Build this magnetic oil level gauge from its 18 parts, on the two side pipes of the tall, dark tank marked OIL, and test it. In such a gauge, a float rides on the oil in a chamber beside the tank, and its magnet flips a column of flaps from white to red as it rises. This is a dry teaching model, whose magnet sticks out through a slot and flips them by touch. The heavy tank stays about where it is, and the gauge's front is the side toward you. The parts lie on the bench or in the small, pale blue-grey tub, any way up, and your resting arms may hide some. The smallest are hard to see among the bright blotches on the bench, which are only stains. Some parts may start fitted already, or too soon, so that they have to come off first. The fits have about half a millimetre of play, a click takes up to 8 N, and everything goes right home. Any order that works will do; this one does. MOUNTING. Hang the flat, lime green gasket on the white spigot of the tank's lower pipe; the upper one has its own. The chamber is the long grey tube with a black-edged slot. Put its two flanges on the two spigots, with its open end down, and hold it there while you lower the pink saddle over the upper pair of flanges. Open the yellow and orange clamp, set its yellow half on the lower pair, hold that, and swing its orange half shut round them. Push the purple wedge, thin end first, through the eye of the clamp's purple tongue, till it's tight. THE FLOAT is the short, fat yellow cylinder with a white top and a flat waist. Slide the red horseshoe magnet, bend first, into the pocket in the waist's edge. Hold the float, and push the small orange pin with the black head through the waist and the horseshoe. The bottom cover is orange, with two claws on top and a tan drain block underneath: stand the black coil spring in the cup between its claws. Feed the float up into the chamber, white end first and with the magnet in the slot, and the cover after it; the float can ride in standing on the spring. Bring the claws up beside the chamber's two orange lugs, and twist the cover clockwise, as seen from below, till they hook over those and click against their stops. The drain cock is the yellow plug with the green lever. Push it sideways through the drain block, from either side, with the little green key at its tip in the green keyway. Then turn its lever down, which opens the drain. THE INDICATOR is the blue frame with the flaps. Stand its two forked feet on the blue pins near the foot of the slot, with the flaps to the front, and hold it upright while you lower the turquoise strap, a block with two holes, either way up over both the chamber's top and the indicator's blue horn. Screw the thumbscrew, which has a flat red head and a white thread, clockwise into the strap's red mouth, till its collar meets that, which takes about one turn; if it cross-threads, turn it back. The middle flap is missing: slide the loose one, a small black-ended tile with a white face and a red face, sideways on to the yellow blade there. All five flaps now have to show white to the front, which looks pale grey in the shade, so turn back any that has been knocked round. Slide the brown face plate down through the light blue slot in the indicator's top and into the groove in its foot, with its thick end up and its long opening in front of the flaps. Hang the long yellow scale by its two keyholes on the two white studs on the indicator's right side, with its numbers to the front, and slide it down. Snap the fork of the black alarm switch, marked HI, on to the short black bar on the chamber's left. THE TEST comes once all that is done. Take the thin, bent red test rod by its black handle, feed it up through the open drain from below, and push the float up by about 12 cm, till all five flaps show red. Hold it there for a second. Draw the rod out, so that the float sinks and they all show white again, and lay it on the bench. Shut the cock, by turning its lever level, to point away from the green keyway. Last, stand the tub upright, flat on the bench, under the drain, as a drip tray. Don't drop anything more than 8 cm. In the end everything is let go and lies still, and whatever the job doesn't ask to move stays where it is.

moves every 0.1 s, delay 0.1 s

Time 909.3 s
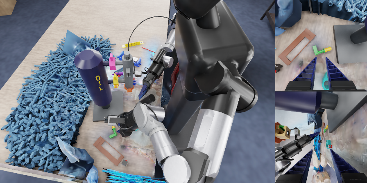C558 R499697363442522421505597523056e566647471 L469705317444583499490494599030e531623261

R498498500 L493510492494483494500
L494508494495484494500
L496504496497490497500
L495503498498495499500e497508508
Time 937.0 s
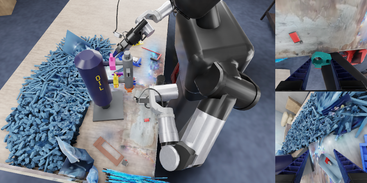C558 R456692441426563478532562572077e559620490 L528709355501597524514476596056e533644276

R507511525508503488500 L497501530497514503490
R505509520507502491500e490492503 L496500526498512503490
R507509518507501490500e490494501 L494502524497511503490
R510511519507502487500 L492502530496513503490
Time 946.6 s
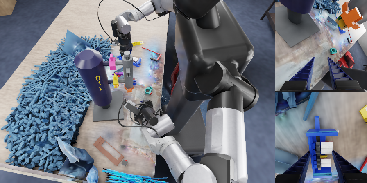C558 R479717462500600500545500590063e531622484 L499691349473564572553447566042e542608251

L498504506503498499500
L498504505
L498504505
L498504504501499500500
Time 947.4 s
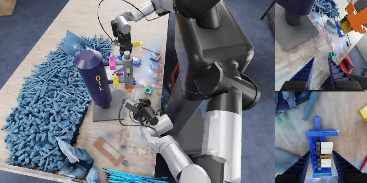C558 R479717462500600500545500590063e531622484 L497694354470560575551444565042e543615252

hold
hold
hold
R500490499499501501490
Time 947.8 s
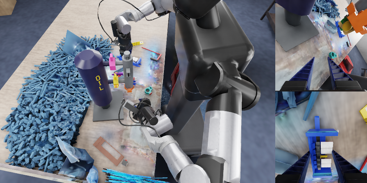C558 R479717462500600500545500590063e531621484 L497694354470560574551444565042e543615252

R500479499497501501490
R500475494491502504490
R502478487485504507490
R506481479484504508490
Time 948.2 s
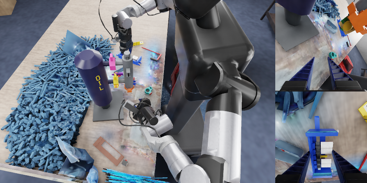C558 R480709458495599486547514587063e536616488 L497694354470560574551444565042e543615252

R506482473485504508490
R505487479490502505490
R505490479492502504490
R505488471490503505490
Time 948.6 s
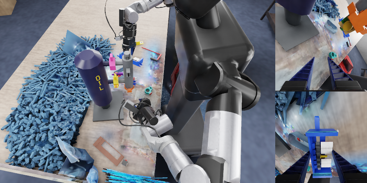C558 R482704450486595472549531581063e544611491 L497694354470560574551444565042e543615252

R508487466489503505490
R505492480494502503490
R505494479494502503490
R504492471493502505490
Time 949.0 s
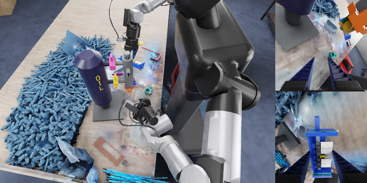C558 R484700438479589460550545574063e550610493 L497694354470560574551444565042e543615252

R507491465491502505490
R505493475494501503490
R505496475495501502490e509511498
R504495468493502504490e510515497
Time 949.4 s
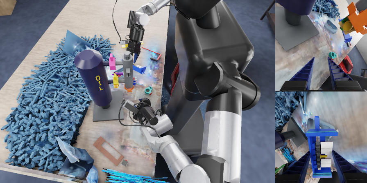C558 R486698428474585453550553569063e553611493 L497694354470560574551444565042e543615252

R506494462492502504490
R504496475495501503490
R505497473495501503490
R505498468495502503490
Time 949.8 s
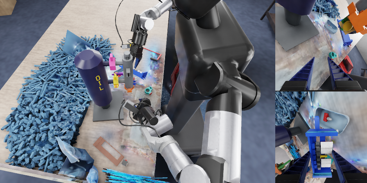C558 R488696415468578447548562562063e557618491 L497694354470560574551444565042e543615252

R508497461493501503490
R504498474495501503490
R504500474496501502490
R504501468495501503490
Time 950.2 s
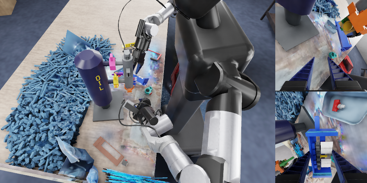C558 R490696403464573443547568557063e560626487 L497694354470560574551444565042e543615252

R506500461494501504490
R504500474496501502490
R505502474496501501490
R502504469497501503490e512530475
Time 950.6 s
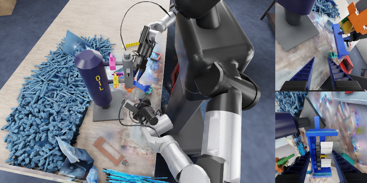C558 R491697390459568439545573552063e563637481 L497694354470560574551444565042e543615252

R505505462495501503490e514533470
R503502474497501502490
R503506477498501502490
R501507475497501504490
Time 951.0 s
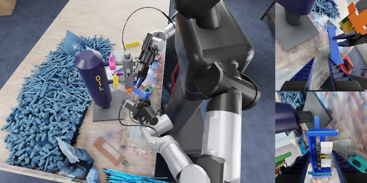C558 R493699379456564437543576549063e567646472 L497694354470560574551444565042e543615252

R503507475497501503490
R502506481498501502490
R502503486
R501504490499500501490
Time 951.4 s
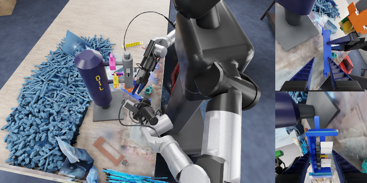C558 R493701370453560435540580545063e570652464 L497694354470560574551444565042e543615252

R499505491499500502490
R499505491499500503490
R500504493
R501503494499500501490
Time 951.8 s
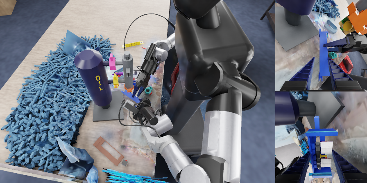C558 R493703367451558435537581545063e571653462 L497694354470560574551444565042e543615252

R499502495499500502490
R499503495
R500503495499501501490
R500501496
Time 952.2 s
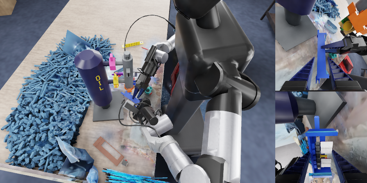C558 R493705365450556434536583543063e572654460 L497694354470560574551444565042e543615252

R500500498
hold
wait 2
L497503504
L495506506
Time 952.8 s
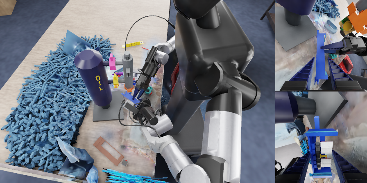C558 R493705364450556434536583543063e572655459 L497695354470560574551444565042e543616253

L494506507
L495504504
L496502504
L497503504
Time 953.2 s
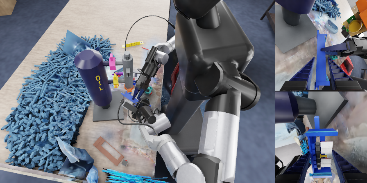C558 R493705364450556434536583543063e572655459 L495697356470560574550444565042e542619254

L497503505
L497503504
L497503504
L497502504
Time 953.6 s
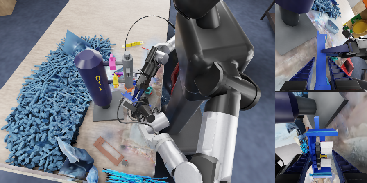C558 R493705364449556434536583543063e572655459 L494698358470560574551444565042e541622255

L498501502500500500460
L499500500500500500460
L499500500500500500471
L500500500500500500472
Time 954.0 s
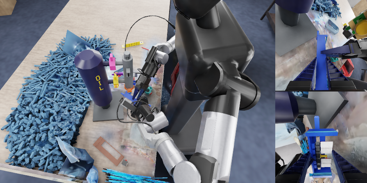C558 R493705364449556434536583543063e572655459 L494699359470560574551444565028e540623256

L500499500500500500472
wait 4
R501501500500500501514
R501501500500500501510
R501501500500500500508
hold
